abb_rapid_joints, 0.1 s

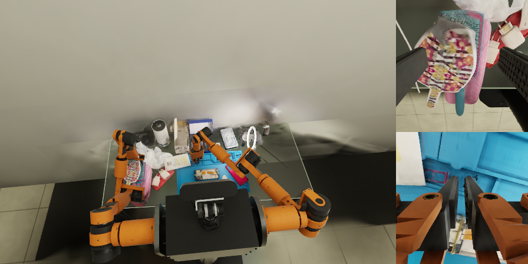R joints 159 -113 -132 -17 32 83 19, 511 18 31, 3 2 -100, 26 -97 -1, 7. L joints -118 -89 105 -110 -14 137 -21, 452 385 206, -1 -2 -100, -2 -100 2, 73. Camera -150 30 1440, 54 -2 -84, -9 -100 -3
T_ROB_R: MoveAbsJ [159.3,-112.8,-132.3,-16.8,31.9,82.9,19.0], vmax, fine, tool0;
T_ROB_R: g_MoveTo 6.8;
T_ROB_L: MoveAbsJ [-118.5,-88.6,104.5,-110.1,-13.5,137.0,-21.2], vmax, fine, tool0;
T_ROB_L: g_MoveTo 72.6;

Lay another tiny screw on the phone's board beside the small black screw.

T_ROB_R: MoveAbsJ [159.7,-113.4,-132.4,-15.4,31.8,82.3,18.9], vmax, fine, tool0;
T_ROB_R: g_MoveTo 8.0;
